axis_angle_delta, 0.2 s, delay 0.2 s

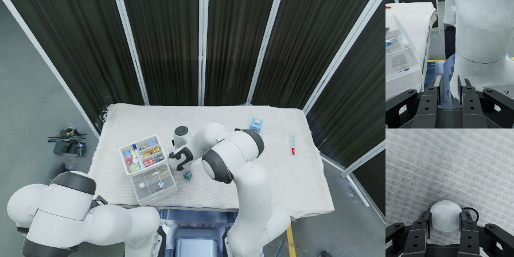R 422 63 22, -3 0 -100, 35 -94 -1, 29. L 77 380 189, -7 -89 -46, -100 8 0, 20. Camera -161 -24 1243, 56 3 -83, 3 -100 -2

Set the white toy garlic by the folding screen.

right position: 0.5 0.0 0.0; rotation: -0.01 -0.95 -0.32 1.6; gripper: 0.0
left position: 0.0 0.0 0.0; rotation: -0.03 -0.99 0.13 0.1
